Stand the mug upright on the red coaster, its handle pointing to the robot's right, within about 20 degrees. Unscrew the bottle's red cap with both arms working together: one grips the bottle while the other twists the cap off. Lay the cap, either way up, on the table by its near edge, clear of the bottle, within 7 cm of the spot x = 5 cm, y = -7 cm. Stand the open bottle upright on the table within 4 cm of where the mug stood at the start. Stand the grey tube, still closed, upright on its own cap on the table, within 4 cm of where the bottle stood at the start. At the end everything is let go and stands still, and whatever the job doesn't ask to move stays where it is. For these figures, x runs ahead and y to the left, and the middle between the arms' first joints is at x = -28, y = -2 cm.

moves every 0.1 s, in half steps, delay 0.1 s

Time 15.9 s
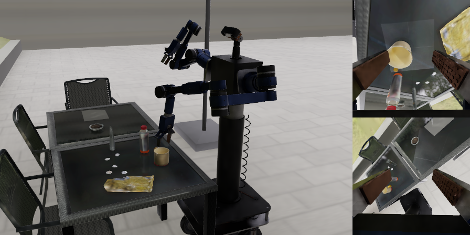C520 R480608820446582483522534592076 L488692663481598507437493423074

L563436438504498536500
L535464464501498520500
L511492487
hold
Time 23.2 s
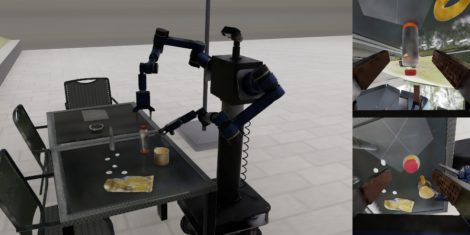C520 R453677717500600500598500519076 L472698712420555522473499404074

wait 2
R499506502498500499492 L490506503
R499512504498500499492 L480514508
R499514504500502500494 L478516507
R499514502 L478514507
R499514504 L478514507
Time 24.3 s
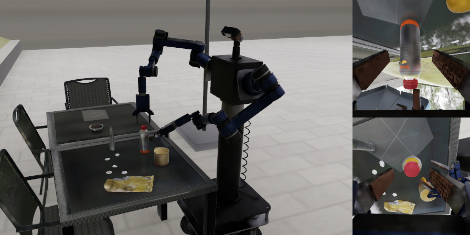C520 R453682718501600500598500518068 L464704714420556522473499404074

R502506501500500500489 L481514506
R500508500500500500492 L478514507
R500506500 L478514507
R500506500 L478514507
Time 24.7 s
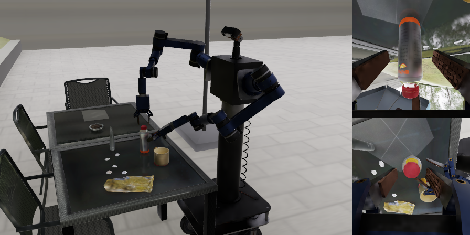C520 R453683718500600500598500518056 L460707715420556522472499404074

R500508500 L478514507
R500508500 L478514507
R500504500 L485510505
R500508500 L487510506
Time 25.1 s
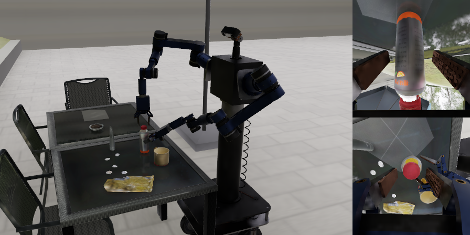C520 R453685718500600500598500519056 L455710717420556522472499404074

R500514500 L483514506
R500514500500500500495 L483512505
R500510500500500500495 L486508503
R500506500500500500460 L493504502500500500460
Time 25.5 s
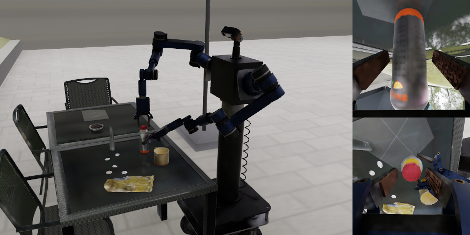C520 R453687718500600500598500519054 L452713717420556522473499404074

R500502500500500500460 L499500502500500500460
R499500502500500500461 L499500502500500500460
R500500500500500500462 L500500500500500500460
R500500500500500500462 L502500501500500500460
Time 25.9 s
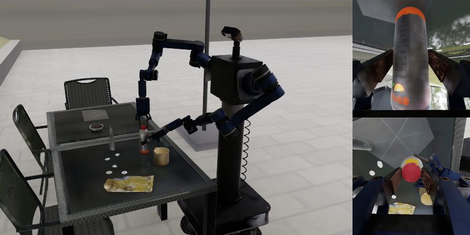C520 R453688718500600499598500519038 L452713718420556522472499404057

R502500501500500500462 L500500500500500500460
R500500500500452500490
R500500500500406500490
R500500500500398500490
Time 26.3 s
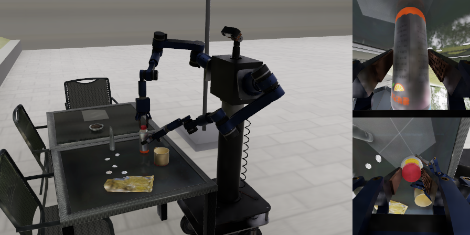C520 R453688718500600500589500545038 L452713718420556522473499404057

R500500500502400501490
R500500500502400501490
R500500500500398500490
R500498500500430500490
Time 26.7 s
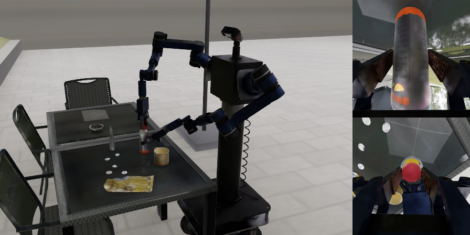C520 R453688718500600500528500596038 L452713718420556522473499404057

R500496500500460500490
R500494500500462500490
R500492500500462500490
R502486501500464500490
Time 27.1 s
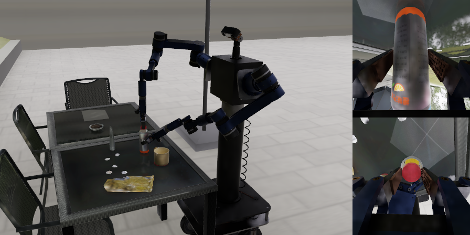C520 R453687718499600501491499600038 L452713718420556522473499404057

R500482500500464500490
R501478498500480500490
R500476500
R500462500 L500486500
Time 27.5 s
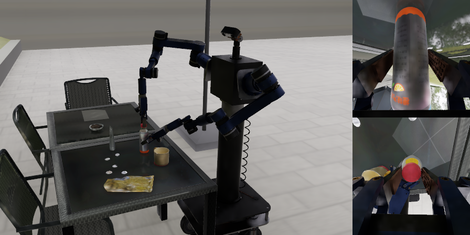C520 R453684718499600501471499596038 L452713718420556522472499404057

R500448500 L500472500
R499440497 L527452491
R499436497 L556440482
R498436499 L563438480
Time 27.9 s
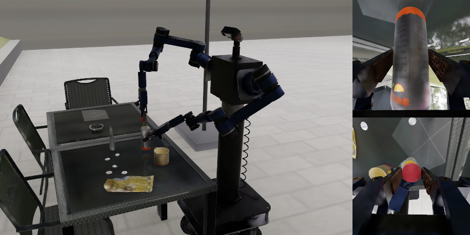C520 R454672718500600501471499596038 L456705717420556522473500404057

R498436499 L565438481
R499436497 L565438481
R499438497 L565438481
R499438497 L565438481
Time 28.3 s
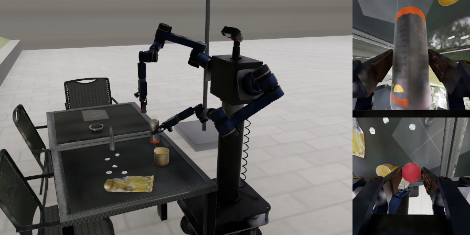C520 R454659718500600501471499596038 L471692713420556522473500404056

R498436499 L563438480
R498436499 L565438481
R499438497 L565438481
R501464498 L535464492
